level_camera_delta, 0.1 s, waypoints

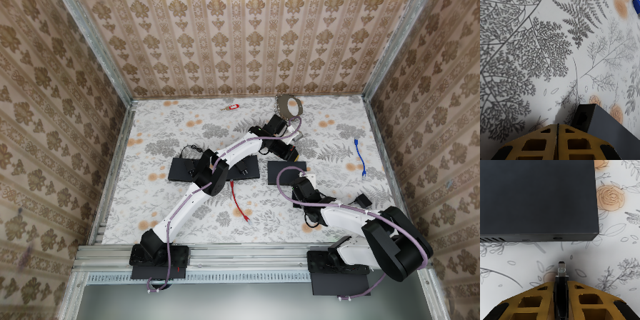R 213 953 400, 4 79 61, 100 -1 -4, 9. L 205 953 562, 76 64 -12, 39 -58 -71, 0. Camera 975, -2 86 50, 100 3 0

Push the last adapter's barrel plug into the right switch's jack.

R497498502501499501491 L498502500500499500500
